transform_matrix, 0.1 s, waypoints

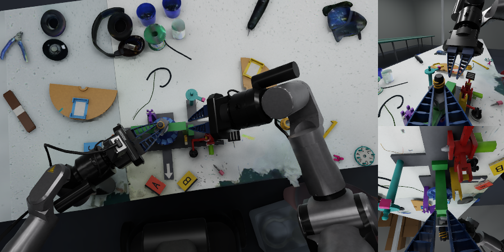R 369 -80 132, 1 71 -70, -100 2 0, 17. L 364 16 148, 46 -89 -1, -89 -46 0, 16. Camera 241 -57 859, 17 -2 -99, -11 -99 0
right matrix: -0.011 -1.000 0.012 0.369 -0.700 0.016 0.714 -0.080 -0.714 -0.001 -0.700 0.132; gripper: 0.017
left matrix: 0.007 -0.887 0.463 0.364 -0.013 -0.463 -0.886 0.016 1.000 0.000 -0.015 0.148; gripper: 0.016

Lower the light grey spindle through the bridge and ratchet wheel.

right matrix: -0.012 -1.000 0.017 0.369 -0.697 0.020 0.717 -0.080 -0.717 -0.003 -0.697 0.132; gripper: 0.016
left matrix: 0.007 -0.888 0.460 0.364 -0.006 -0.460 -0.888 0.015 1.000 0.004 -0.008 0.147; gripper: 0.000
